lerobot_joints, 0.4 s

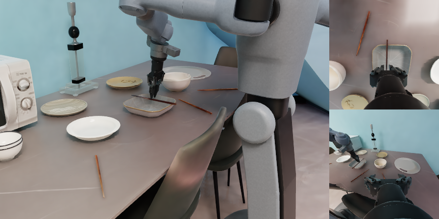R joints -129 52 109 123 50 -35 -51, 297 -449 266, 75 31 -59, 38 -93 -1, 103. L joints 143 70 -94 -89 10 -13 63, 503 30 64, 16 1 -99, -8 100 0, 24. Camera -386 1129 541, 56 -75 -36, -80 -60 0
{"right_j1.pos": -128.7, "right_j2.pos": 51.7, "right_j3.pos": 109.3, "right_j4.pos": 122.6, "right_j5.pos": 50.4, "right_j6.pos": -35.2, "right_j7.pos": -51.5, "right_grip.pos": 100, "left_j1.pos": 142.9, "left_j2.pos": 69.7, "left_j3.pos": -94.1, "left_j4.pos": -89.2, "left_j5.pos": 9.7, "left_j6.pos": -12.5, "left_j7.pos": 63.4, "left_grip.pos": 23}

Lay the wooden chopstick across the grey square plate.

{"right_j1.pos": -128.7, "right_j2.pos": 51.7, "right_j3.pos": 109.3, "right_j4.pos": 122.6, "right_j5.pos": 50.4, "right_j6.pos": -35.2, "right_j7.pos": -51.5, "right_grip.pos": 100, "left_j1.pos": 137.8, "left_j2.pos": 71.3, "left_j3.pos": -96.0, "left_j4.pos": -98.1, "left_j5.pos": 9.7, "left_j6.pos": -10.5, "left_j7.pos": 67.1, "left_grip.pos": 24}
